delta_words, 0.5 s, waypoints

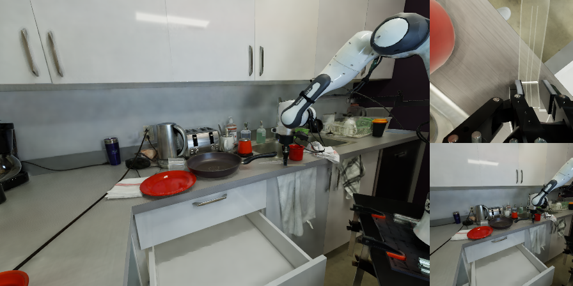R 380 357 920, 0 100 -1, -35 -1 -94, 26. Camera 375, -1 23 97, 100 6 0

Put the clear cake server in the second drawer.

R left 1 down 5 away 4 tipaway 0 close 26
